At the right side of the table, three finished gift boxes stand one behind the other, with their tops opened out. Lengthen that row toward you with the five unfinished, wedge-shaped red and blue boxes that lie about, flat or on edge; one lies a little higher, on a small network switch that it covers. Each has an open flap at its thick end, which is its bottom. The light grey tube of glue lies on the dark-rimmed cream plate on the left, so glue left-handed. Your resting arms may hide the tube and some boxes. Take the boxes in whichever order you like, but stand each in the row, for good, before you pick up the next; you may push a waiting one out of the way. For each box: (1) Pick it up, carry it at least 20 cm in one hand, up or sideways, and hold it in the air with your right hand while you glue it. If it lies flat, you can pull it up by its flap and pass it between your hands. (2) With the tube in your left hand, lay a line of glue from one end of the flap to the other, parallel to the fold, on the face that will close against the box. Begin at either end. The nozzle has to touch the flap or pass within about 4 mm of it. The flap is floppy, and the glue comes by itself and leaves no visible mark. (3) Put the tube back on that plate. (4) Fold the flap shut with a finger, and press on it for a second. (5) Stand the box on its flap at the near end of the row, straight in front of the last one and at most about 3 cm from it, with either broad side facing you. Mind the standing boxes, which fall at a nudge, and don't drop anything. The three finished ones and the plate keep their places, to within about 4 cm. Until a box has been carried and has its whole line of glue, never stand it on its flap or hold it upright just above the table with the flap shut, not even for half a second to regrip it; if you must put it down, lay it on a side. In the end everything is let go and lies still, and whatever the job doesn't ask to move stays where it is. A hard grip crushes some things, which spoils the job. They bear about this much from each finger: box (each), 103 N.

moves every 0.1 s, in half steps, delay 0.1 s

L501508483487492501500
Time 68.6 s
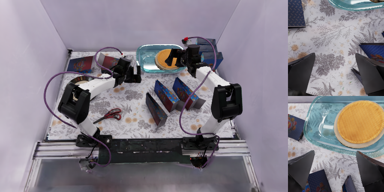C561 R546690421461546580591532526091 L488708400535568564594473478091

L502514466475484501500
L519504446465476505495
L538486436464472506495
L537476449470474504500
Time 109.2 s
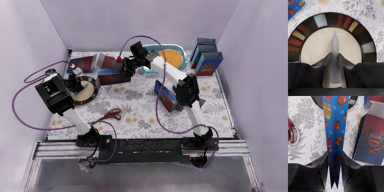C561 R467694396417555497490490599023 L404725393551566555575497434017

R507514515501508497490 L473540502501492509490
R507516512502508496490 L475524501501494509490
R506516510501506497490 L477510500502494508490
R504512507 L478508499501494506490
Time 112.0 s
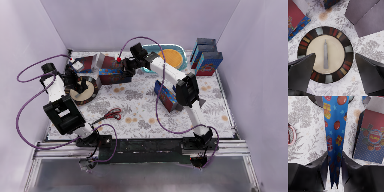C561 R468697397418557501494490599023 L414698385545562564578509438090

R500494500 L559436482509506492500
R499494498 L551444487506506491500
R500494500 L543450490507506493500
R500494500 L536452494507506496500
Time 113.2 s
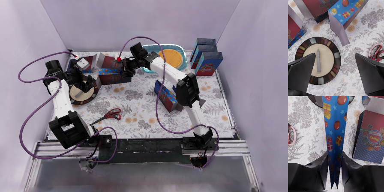C561 R468696397417556501493489599023 L426686381549558565576509435091

L507470507508504502500
L507470507508504502500
L507470507508504502500
L507470507508504502500
L508474505508504502500
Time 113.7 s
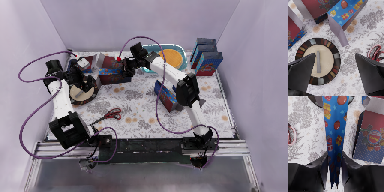C561 R468696397417556500493489599023 L426684382548558566576511435091

L508484502
L506494499
L504498500
hold
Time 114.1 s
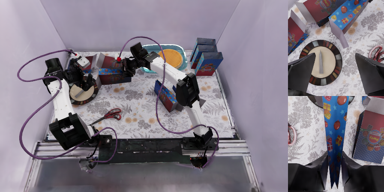C561 R468696397417556500493489599023 L427682382548557567575513435091

hold
hold
hold
hold
hold
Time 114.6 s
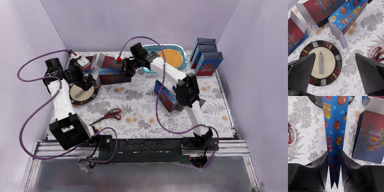C561 R468696397417556500493489599023 L427682382549556567575512435091

hold
L503508517503496501500
L506516536504494502500
L523540542501498502500
L532564541497500502500
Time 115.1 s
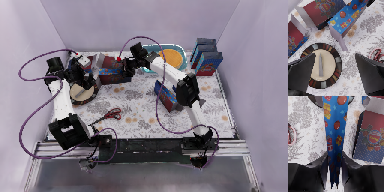C561 R468696397417556500493489599023 L430682384551554567574513434091

L503562536494498501500
L470546535495492503500
L442522543499488506500
L432506546501488506500
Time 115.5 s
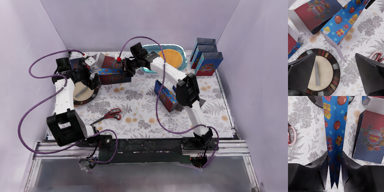C561 R468696397417556500493489599023 L433690388553556563573508432091

L439492557505490509500
L447486563507492507500
L468490562507496507500
L481494556507496507500
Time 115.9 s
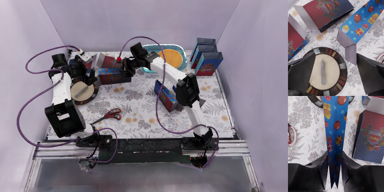C561 R468696398417556501494489599023 L427688395552556565574508434091

L488496550504496507500
L497496542507494507500
L500496535504494507500
L502500529504494507500
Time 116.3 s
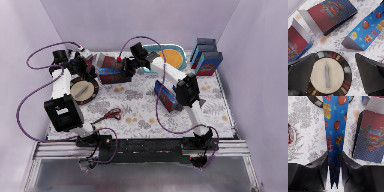C561 R468696398417556501494490599023 L428688400552555565574510433091

L499502524501494506500
L501504521501494506500
L504504518502496503500
R496500498 L509502518
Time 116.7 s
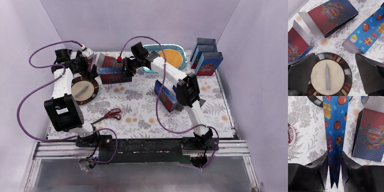C561 R469696398418557501495490599023 L429688401550556566574511434091

R495498496 L508504516
R494498494 L507504515
R491500494 L505504511
R491500494 L505504511
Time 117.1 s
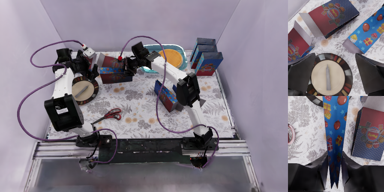C561 R469696399418557502495490599023 L429688402549557566574512434091

R491498494 L504504510
R493498493 L504504510
R493498493 L504504507
R493498493 L504502507
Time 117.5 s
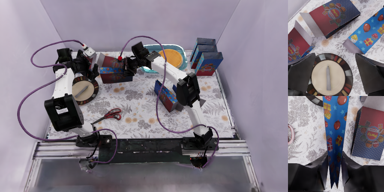C561 R470697399418557503496490599023 L429688403548557567575512435091

R492498491 L503502505
R492496491
R492498491
R492498491
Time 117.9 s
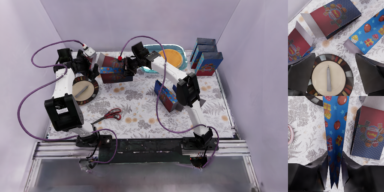C561 R470697400418558503496489599023 L429688403548556567575513436091

R492498491
R492498491
R492498491
R492498491
R492498491
R492498491
R492496491
R492498491 L494502494497504499500
R492498491 L485502491497506499500
R515504502504502491490 L461500491
R536510513507508481490 L440496490497504499500
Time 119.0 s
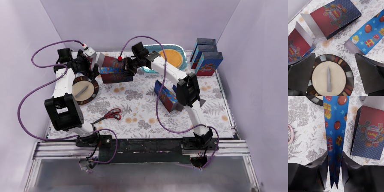C561 R470697399418558503496489599023 L429689404549556567574512434091

R562492521510514475490 L438492491498500501500
R594474538515524467490 L442490489
R618458561518534465490 L454490486
R634446568523540465490 L466490486
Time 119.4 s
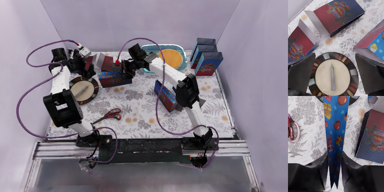C561 R470694394422562501490486598023 L423689405551555567574512434091

R644450569520542464490 L470494486
R629478564512538467490 L475496482
R629484561511540465490 L476496484
R610502557508536467490 L474496485
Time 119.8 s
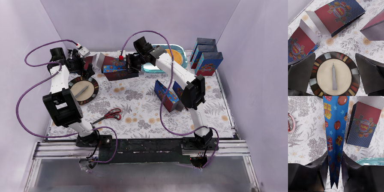C561 R479683397426566512495477597023 L423688405551555566574512433091

R626500552507538465490 L474496485
R639484550508540464490 L477496486
R654470551512542462490 L488500488
R636476550511538468490 L498504489
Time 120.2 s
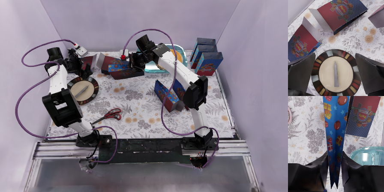C561 R488681397433572518499475597023 L419687404549556567574513434091

R614488547509534473490 L501504494
R620498541505534471490
R636502541504538465490
R657496542504542460490
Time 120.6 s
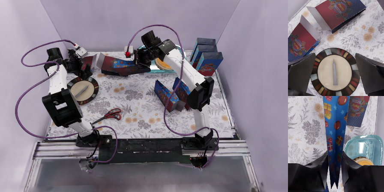C561 R495676398438575524502471596023 L420688403550556566574512434091

R643496541504538465490
R620496539505534471490
R623498532504534469490
R640500529504536465490
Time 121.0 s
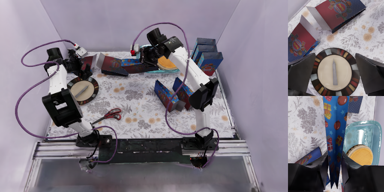C561 R504673399445578529506469595023 L420688403550556566574512434091

R662498530503540458490
R647500532503538463490
R626506528502534468490
R625510524501534467490
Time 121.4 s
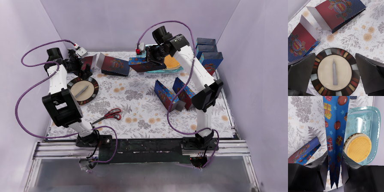C561 R514671400453582533510467594023 L420688403550557566574512434091

R643510522500536462490
R667508519499540456490
R651510520499536461490
R627516516497532464490
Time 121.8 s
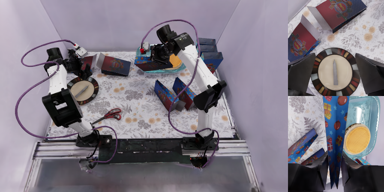C561 R525669400462584538514465592023 L419688403549557566574512434091

R628522513496532463490
R646526511493534458490
R668524509492538453490
R653524509493536458490
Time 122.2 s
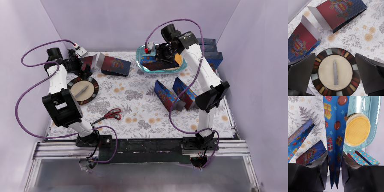C561 R533668401470587539515464592023 L419688403549557566574512434091

R630524505493530462490
R630526502491530459490
R646532501488532453490
R667534500486534447490
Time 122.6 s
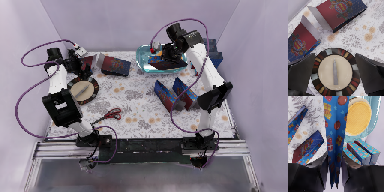C561 R540668401477588541517462591023 L419688403549557566574512434091

R653532500488532453490
R630526497489528460490
R630524493488526458490
R647526491485528453490
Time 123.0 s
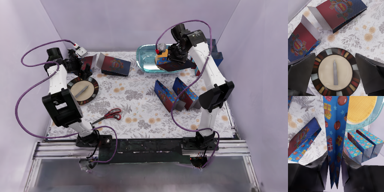C561 R551670402489591540518463591023 L419688403549557566574512434091

R668532490483530445490
R655530492483528449490
R625524489485524457490
R624526487484522456490
